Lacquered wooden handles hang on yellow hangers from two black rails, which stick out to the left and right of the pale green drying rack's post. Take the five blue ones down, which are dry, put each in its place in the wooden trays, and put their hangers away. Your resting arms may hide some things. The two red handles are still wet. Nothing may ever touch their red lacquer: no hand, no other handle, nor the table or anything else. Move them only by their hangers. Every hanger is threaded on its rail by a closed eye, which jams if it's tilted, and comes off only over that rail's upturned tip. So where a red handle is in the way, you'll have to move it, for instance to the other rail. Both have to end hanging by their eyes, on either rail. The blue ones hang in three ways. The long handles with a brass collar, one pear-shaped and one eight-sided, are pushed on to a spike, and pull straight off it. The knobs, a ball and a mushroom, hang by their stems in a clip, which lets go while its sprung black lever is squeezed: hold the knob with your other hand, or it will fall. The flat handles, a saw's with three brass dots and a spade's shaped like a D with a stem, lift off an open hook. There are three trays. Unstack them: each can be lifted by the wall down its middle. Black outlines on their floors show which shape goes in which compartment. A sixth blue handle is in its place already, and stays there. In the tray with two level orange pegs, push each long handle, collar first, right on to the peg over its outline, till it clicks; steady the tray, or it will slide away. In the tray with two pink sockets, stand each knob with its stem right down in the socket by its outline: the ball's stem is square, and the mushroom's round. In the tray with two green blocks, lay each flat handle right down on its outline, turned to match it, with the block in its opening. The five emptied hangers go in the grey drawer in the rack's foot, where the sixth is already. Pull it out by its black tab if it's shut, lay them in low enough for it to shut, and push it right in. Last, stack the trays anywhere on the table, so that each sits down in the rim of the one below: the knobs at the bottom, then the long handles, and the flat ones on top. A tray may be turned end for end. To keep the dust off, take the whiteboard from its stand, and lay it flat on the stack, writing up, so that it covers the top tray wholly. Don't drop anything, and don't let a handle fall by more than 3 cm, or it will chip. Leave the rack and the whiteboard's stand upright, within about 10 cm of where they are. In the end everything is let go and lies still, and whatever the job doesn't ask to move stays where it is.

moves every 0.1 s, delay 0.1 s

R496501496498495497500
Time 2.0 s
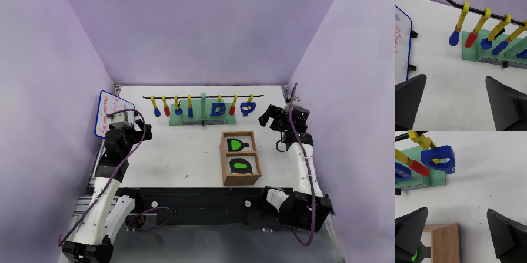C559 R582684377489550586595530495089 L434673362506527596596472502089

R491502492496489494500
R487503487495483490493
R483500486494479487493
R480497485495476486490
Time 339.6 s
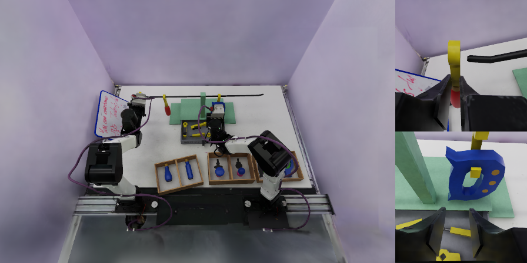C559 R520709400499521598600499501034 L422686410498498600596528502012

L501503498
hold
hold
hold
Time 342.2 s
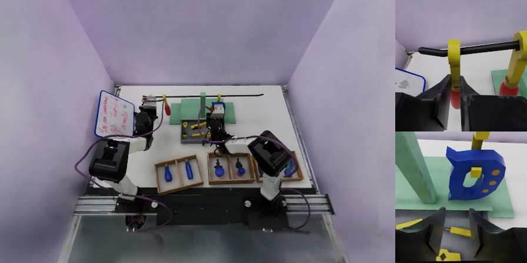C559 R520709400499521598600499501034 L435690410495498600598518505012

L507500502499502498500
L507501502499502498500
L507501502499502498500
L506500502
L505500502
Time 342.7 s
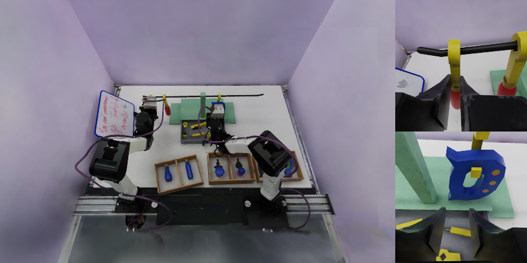C559 R520709400499521598600499501034 L436690409496498600598517505012

L502500502
hold
L498500501
L498500501
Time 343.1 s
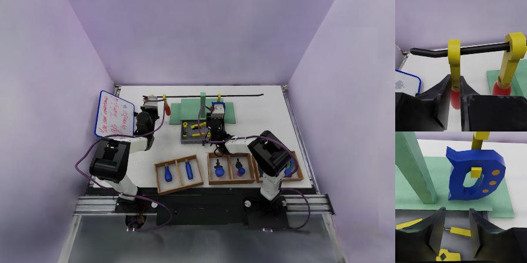C559 R520709400499521598600499501034 L438690410497498600599516503012

L497501501
L498501501
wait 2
R499499509501499501500 L502501500500500495500
R497499518 L505501500500500491500
R496498524 L507501500501501486500
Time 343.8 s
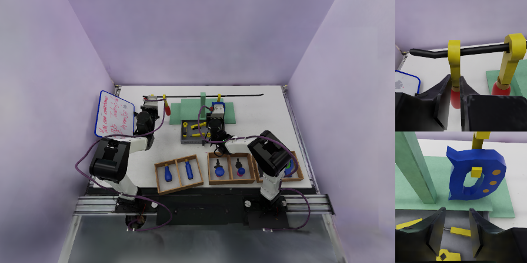C559 R519709400499521598600499502034 L438690410497498600599515503012

R497496527502500502500 L508501499501500484500
R499496524 L505501499501500487500
R499498520 L503500499501500492500
R500499513 L502500499501499496500
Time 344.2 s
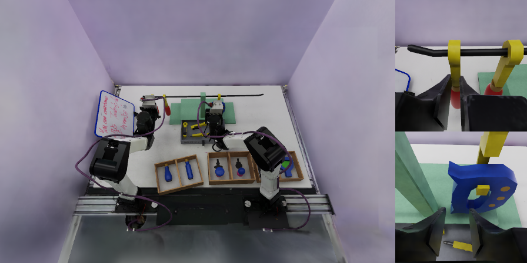C559 R518710408499520598600501501034 L439691410498498600600503502012

R501498508
R501496504 L501500499501499498519
R501495504 L501500499501499499519
R501495504 L500500499501499499516
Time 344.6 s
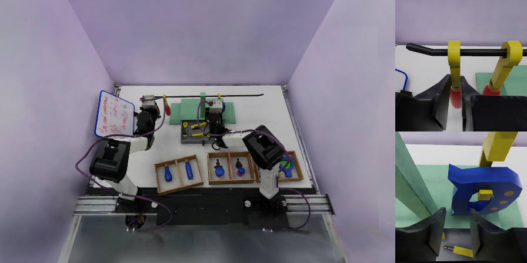C559 R518711409498521598600501502034 L440691410498499600600500502022

R502495504 L499497499
R502496503 L498496499
R502498502 L498496499
L498497499
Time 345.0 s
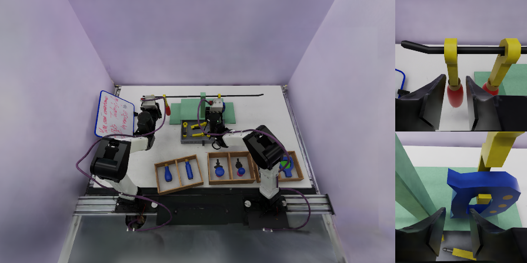C559 R518710410498520598600501502034 L440692410499499600600500501030

L498498485
L498500471
R499498500500500501466 L497502456
R499498500500500501466 L496497451501500499500
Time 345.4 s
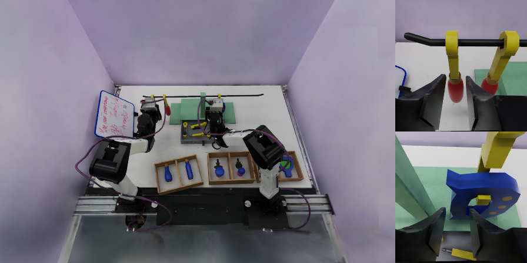C559 R518710410498520598600501502029 L440693406498500600600500502030

R500499500500500501477 L495493462502499498500
R501505498498500500479 L485499468501499494500
R501504498499500500479 L476509471498498491500
R501504498499500500479 L470517469496499489500
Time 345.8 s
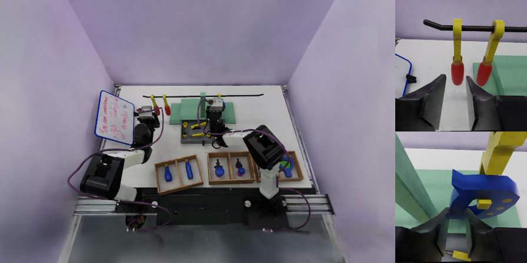C559 R518709411498519598600501502022 L439691394498497600600497502030

R501499498 L465517468496499487500
R501495498 L468517469496501486500
R501492498 L471521469495502485500
R501487499 L473525468493504485500
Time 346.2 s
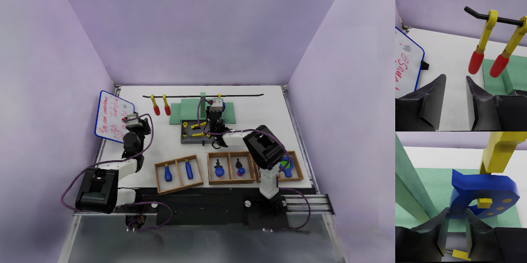C559 R518709411498520598600501502022 L426692385492497600599485508030

R501484499 L475527468492505484500
R501481499 L477527468492505484500
R500481500 L479528468492506483500
R500481500 L480530467491507483500
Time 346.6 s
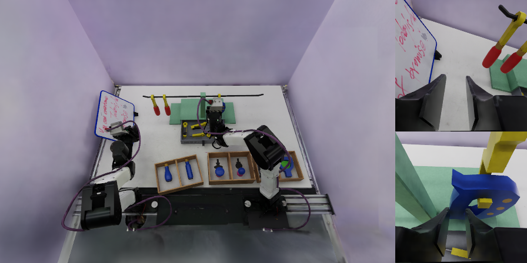C559 R518709410498522598600499502022 L414695376488499599595471511030

R499481501502500502490 L481531467491507483500
R499480501503500502490 L482530467491507482500
R499480502503500503490 L485529467492508482500
R499480502503500503490 L486528468492509481500
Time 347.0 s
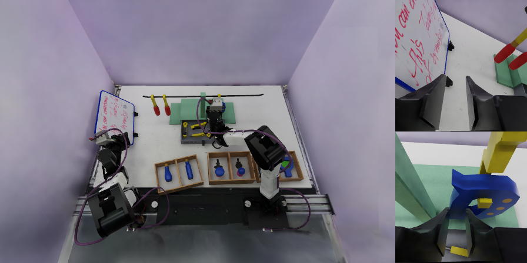C559 R518709410498523597600499502022 L402700367486503599590459515030

R499481502503500503490 L488528469493509482500
R499484502503500502490 L493527472493510482500
R499491501 L497522476495510484500
L500515480497509487500
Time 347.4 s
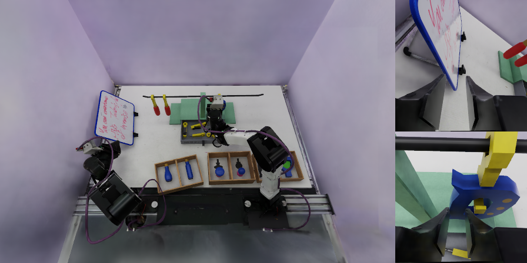C559 R518704410497521598600501502022 L392706358486510598583446518030

L501510484498508490500
L504505490499507493500
L503503498499507495500
L503504504499506495500
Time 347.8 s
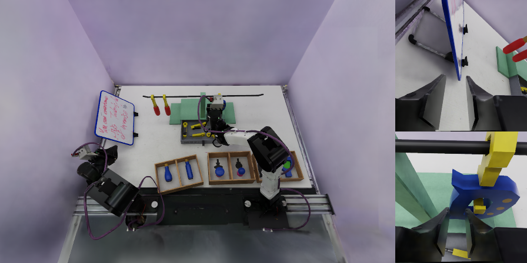C559 R518704410497521598600501502022 L391709354490513599578440516030

L500505506499504495500
L499504507500503496500
L498500508501503498500
L497498509
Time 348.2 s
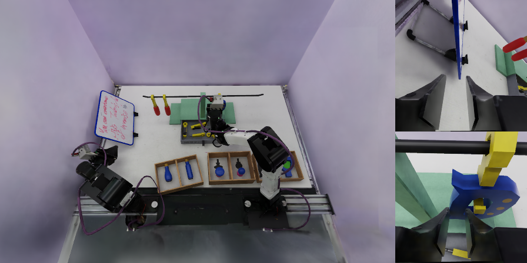C559 R518704410497521598600501502022 L390711355492515599575436516030

L497497508
L498497505
L498498503
L498498502
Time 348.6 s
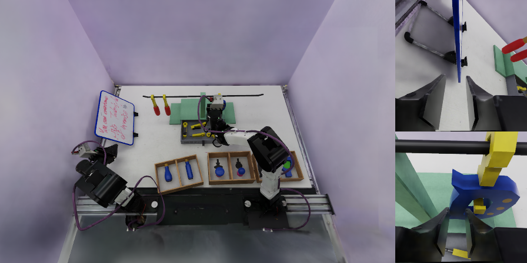C559 R518704410497521598600501502022 L389711357494514599575435514030

L499499502
hold
hold
hold
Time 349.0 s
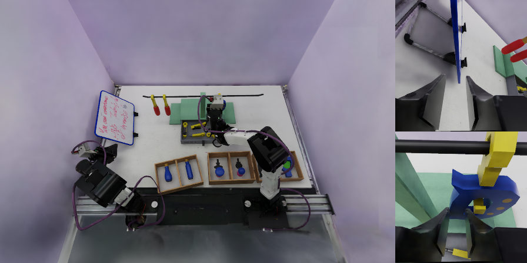C559 R518704410497521598600501502022 L389711357494513599576436513030

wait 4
R500501498
R500501495
R500501491
R502501489
R503501485
R503501482
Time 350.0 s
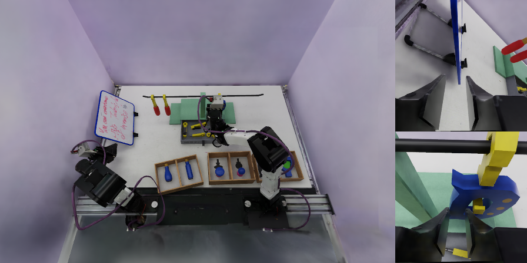C559 R518704410497521598600501503022 L389711357494513599576436513030

R504499481
R505497483
R505497486
R506499486
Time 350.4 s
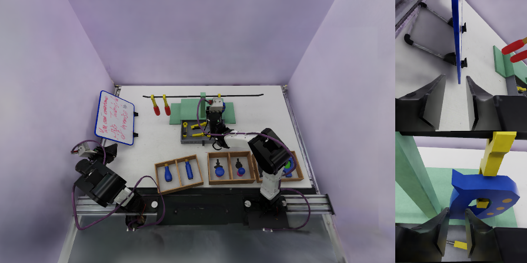C559 R517704406497521598600500503022 L389711357494514599575436513030

R506500486
R505501484
R505500484
R505499487
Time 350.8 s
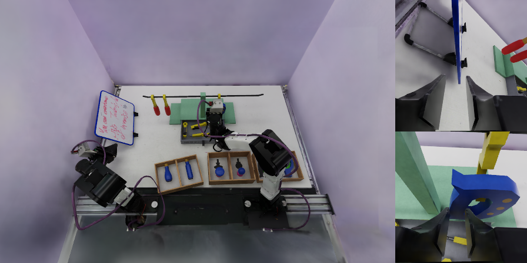C559 R518704404497521598600500503022 L389711357494514599575436513030

R505500490
R506500492
R506501493
R506502493
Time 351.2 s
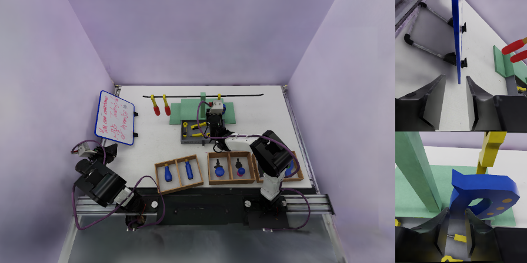C559 R518704403497520598600500503022 L389711357494514599575436513030

R505502493
R504501494
R502499497
hold
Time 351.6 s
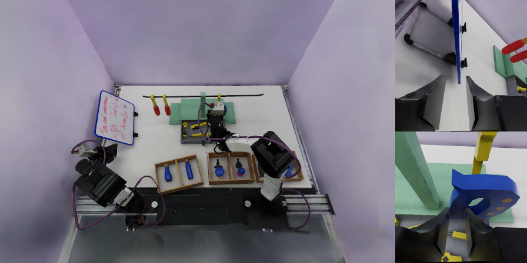C559 R519704401498521598600500502022 L389711357494514599575436513030

hold
hold
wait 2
R504501485497500500490
R507501470495500500490
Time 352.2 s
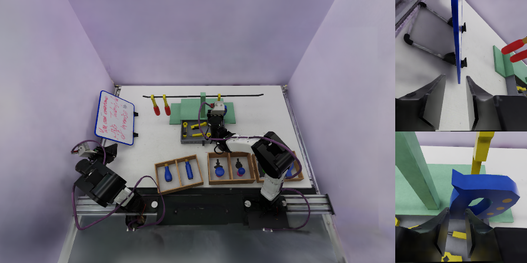C559 R519704401498520598600501502022 L389711357494514599575436513030

R517500461487499499490
R525499461480499498490
R523504475481500497490
R526515473476499495490
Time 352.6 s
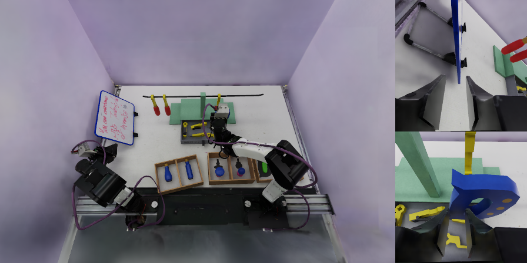C559 R523698391496525597600504503022 L389711357494514599575436513030

R527523471471497493490
R531521465467496493490
R534509462467496495490
R534507459466496496490
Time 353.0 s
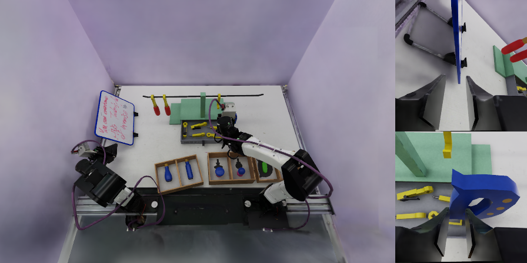C559 R531700383498545589600501502022 L389711357494514599575436513030

R533513455464495495490
R534520451462495495490
R534522449462495495490
R535520447462495495490
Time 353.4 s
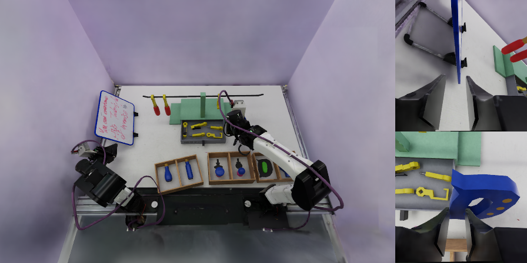C559 R542698375498566575600500503022 L389711357494514599575436513030

R534516448463495496490
R533515447464494497490
R533515447464493497490
R523513457472493498490
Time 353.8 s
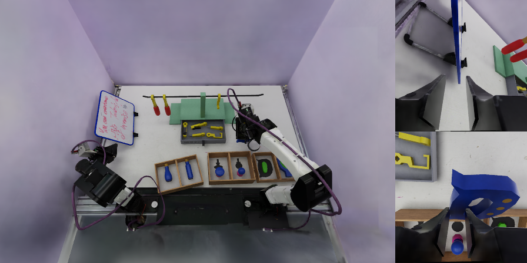C559 R552702364499584554600499503022 L389711357494514599575436513030

R522512457472493498490
R523513457471493498490
R519510464475495499490
R522513462473495498490
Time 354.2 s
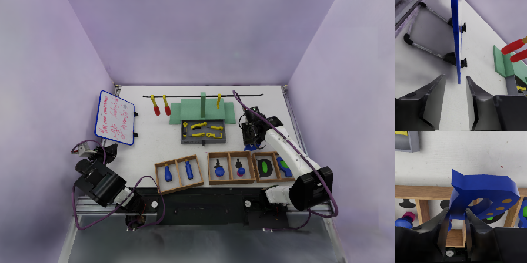C559 R560704355500593536600498506022 L389711357494514599575436513030

R523514459471494499490
R519511465474495499490
R523512461472495500490
R522512458470494500490
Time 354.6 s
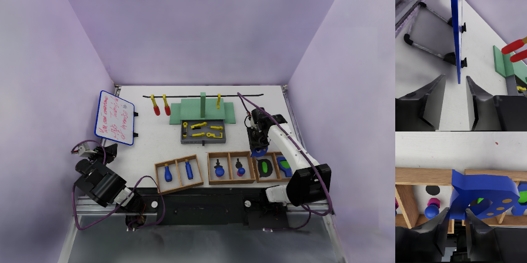C559 R567708348502598519600496507022 L389711357494514599575436513030

R518509462474495501490
R519510461473496501490
R516510461474495501490
R516511460474496501490
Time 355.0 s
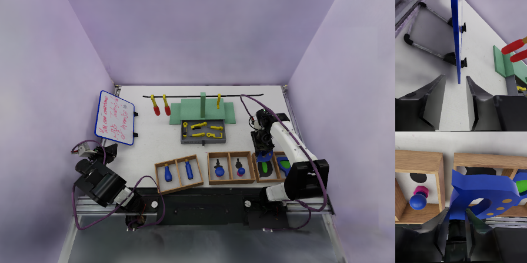C559 R573710343504600505599496509022 L389711357494514599575436513030

R513510462475496501490
R509511466478497502490
R506511471481497502490
R504512473483498502490
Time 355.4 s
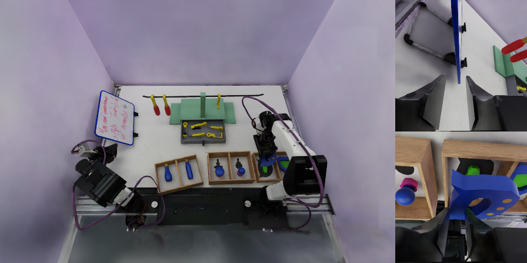C559 R577713338504600494599496511022 L389711357494514599575436513030

R502511476485498502490
R502510480487499502490
R502510481487499502490
R502511482488499502490
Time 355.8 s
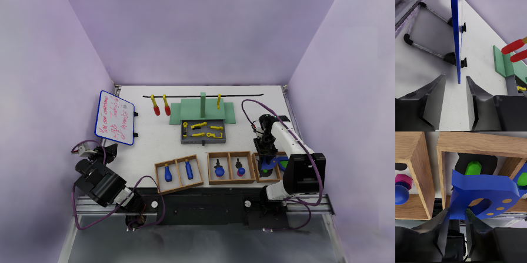C559 R578716336504599489599497513022 L389711357494514599575436513030

R501509483488499502490
R501506483489499502490
R501503485489499502490
R501502483489499502490
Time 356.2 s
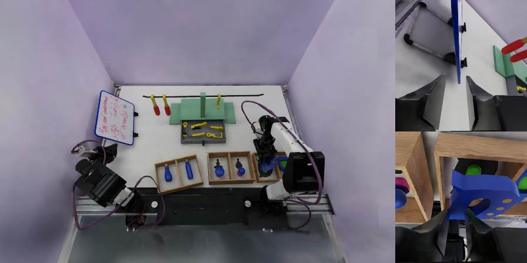C559 R579718336504599489599497513022 L389711357494514599575436513030

R500501483488499502490
R500501483489500502490
R500501483489500501490
R499498485491500501490
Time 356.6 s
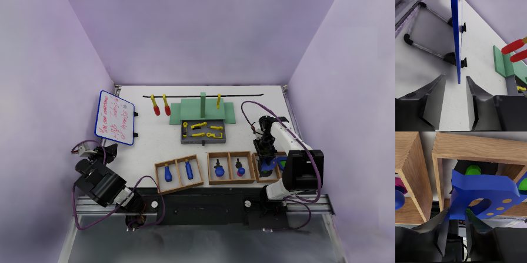C559 R579719335504599485599498513022 L389711357494514599575436513030

R498497487494500501490
R498497491496500501490
R498498495
R499499498
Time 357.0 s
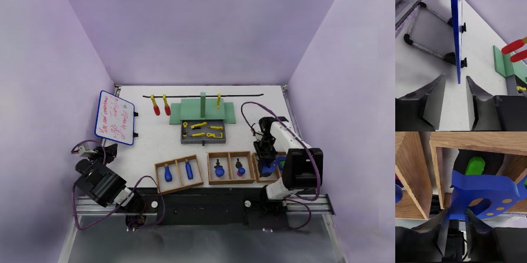C559 R579719332504598479599499513022 L389711357494514599575436513030

hold
hold
hold
R500508501
R501514501500499500490
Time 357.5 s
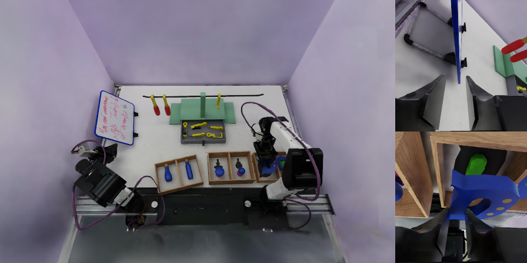C559 R579718331503598478599500513022 L389711357494514599575436513030

R501516502
R501516507503499501490
R501516509504499501490
R501516509504499501490
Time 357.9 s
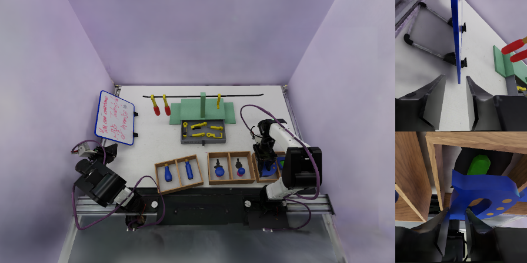C559 R579722329503597476599500514022 L389711357494514599575436513030

R501515509504500500490
R501514510505500500490
R501514511506500500490
R501513511506500500490
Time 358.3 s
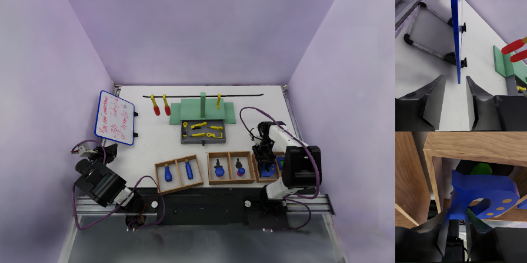C559 R579725329503597477599501515022 L389711357494514599575436513030

R501510511506500500490
R501507511505500500490
R501505510504500500490
R501504509504500500490
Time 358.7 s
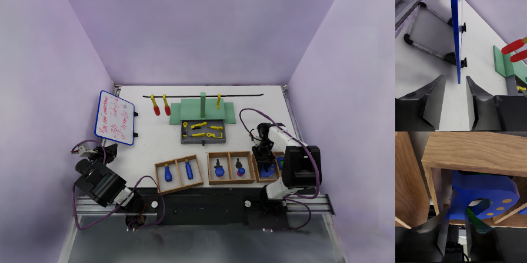C559 R579727330503598479599500515022 L389711357494514599575436513030

R501503508503500500490
R501503507
R501503506
R501502505
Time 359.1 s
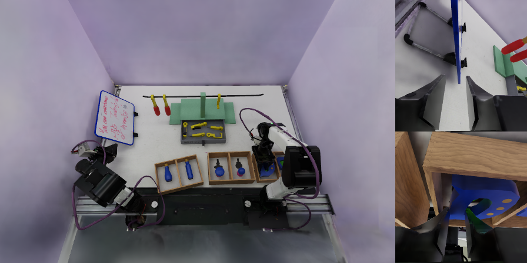C559 R579728331503598481599500515022 L389711357494514599575436513030

R501502503
hold
hold
hold
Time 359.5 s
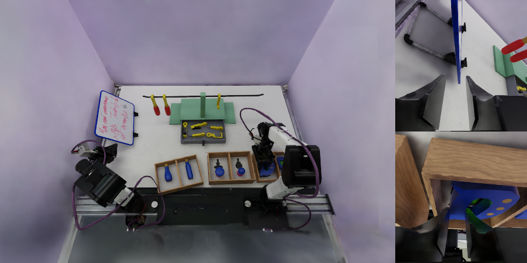C559 R579729332503598482599500515022 L389711357494514599575436513030

hold
R500499498
R500500497
R500500497
R500500497
R500499498
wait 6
